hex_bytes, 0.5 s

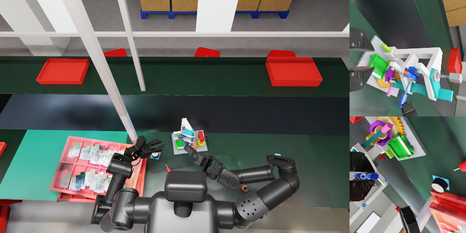R 53 1131 484, -54 44 72, -71 -70 -11, 12. L -111 1147 514, 66 54 52, 62 0 -79, 28. Camera 1319, -2 85 53, 100 2 0

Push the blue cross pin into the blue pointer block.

7AC80685382C7E37D6FFF800800800800800800BBF
